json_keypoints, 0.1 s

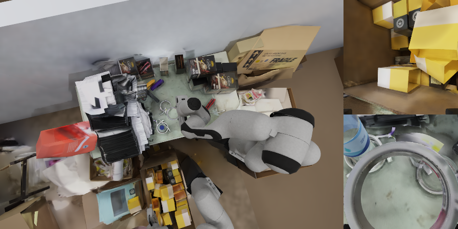R 483 -68 144, 14 20 -97, 78 -62 -2, 75. L 142 570 -14, 48 -31 -82, -68 46 -57, 78. Camera 448 41 1137, 6 -7 -100, -74 -68 1
{"right": {"points": [466.4, -92.1, 260.4, 445.5, -38.5, 144.8, 519.9, -98.1, 143.1]}, "left": {"points": [84.7, 607.6, 84.3, 109.1, 592.2, -42.1, 175.7, 547.5, 14.2]}}

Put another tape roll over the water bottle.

{"right": {"points": [462.1, -59.8, 288.1, 437.3, -3.9, 174.9, 517.2, -51.5, 172.1]}, "left": {"points": [84.7, 607.6, 84.5, 109.0, 592.2, -41.9, 175.7, 547.5, 14.4]}}
